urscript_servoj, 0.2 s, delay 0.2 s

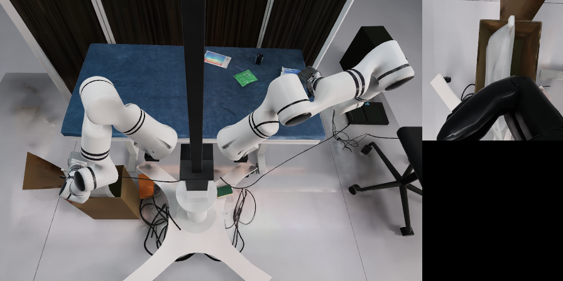R joints 23 -49 4 -91 -92 46 -21, 370 -455 134, 3 -11 -99, 87 50 -3, 53, tips -19 89 126, -31 133 143, -33 83 89, -45 83 72, -61 80 64. L joints 34 -127 -105 -35 40 -45 173, 78 536 -133, -17 19 -97, 98 11 -15, 6, tips -1 99 108, 17 111 139, 23 84 90, 37 81 76, 53 79 68. Camera -391 -16 955, 51 -3 -86, 1 -100 4
servoj([0.3988, -0.8576, 0.0652, -1.5882, -1.6090, 0.8053, -0.3680]) # right
rq_move(125) # right
set_thumb([-0.019, 0.089, 0.126]) # right
set_index([-0.031, 0.133, 0.143]) # right
set_middle([-0.033, 0.083, 0.089]) # right
set_ring([-0.045, 0.083, 0.072]) # right
set_little([-0.061, 0.080, 0.064]) # right
servoj([0.5853, -2.2236, -1.8406, -0.6125, 0.6936, -0.7842, 3.0150]) # left
rq_move(239) # left
set_thumb([-0.001, 0.099, 0.108]) # left
set_index([0.017, 0.111, 0.139]) # left
set_middle([0.023, 0.084, 0.090]) # left
set_ring([0.037, 0.081, 0.076]) # left
set_little([0.053, 0.079, 0.068]) # left

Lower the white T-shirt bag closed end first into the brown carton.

rq_move(112) # right
set_thumb([-0.019, 0.089, 0.125]) # right
set_index([-0.031, 0.132, 0.143]) # right
servoj([0.5460, -2.1965, -1.7664, -0.5209, 0.5407, -0.8138, 3.0969]) # left
rq_move(255) # left
set_index([0.017, 0.110, 0.138]) # left
